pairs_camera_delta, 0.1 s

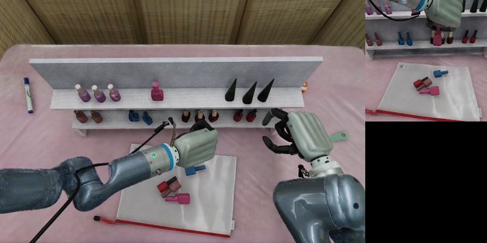R 197 24 641, -88 1 48, 2 -100 5, 24, tips -27 96 111, -47 122 134, -43 80 86, -55 81 70, -70 83 57. L 21 35 692, -14 -14 98, 99 1 15, 11, tips 4 96 113, 22 113 137, 25 80 89, 38 82 73, 54 83 61. Camera 857, 0 -36 -93

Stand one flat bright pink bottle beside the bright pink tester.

R: position x=+0 y=+0 z=+0 rotation rx=+0.0 ry=+0.0 rz=+0.0 grip=+7 thumb thumb_x=+0 thumb_y=+0 thumb_z=-1 ring ring_x=+0 ring_y=+0 ring_z=+0 | L: position x=-2 y=-23 z=-17 rotation rx=+10.6 ry=-0.4 rz=-3.1 grip=-11 index index_x=+0 index_y=+0 index_z=+0
